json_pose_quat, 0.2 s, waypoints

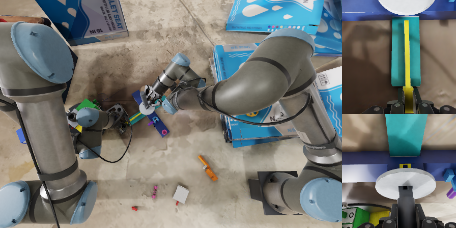R 425 125 92, -41 57 -71, -81 -58 0, 24. L 335 248 37, 19 -24 -95, -81 -59 -1, 13. Camera 75 7 945, 33 -1 -94, -1 -100 1
{"right": {"position": [0.425, 0.125, 0.092], "rotation": [0.173, -0.822, 0.423, 0.340], "gripper": 0.024}, "left": {"position": [0.335, 0.248, 0.037], "rotation": [0.063, 0.881, -0.448, 0.139], "gripper": 0.013}}

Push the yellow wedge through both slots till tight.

{"right": {"position": [0.425, 0.125, 0.090], "rotation": [0.173, -0.821, 0.424, 0.340], "gripper": 0.000}, "left": {"rotation": [0.064, 0.881, -0.448, 0.138], "gripper": 0.000}}
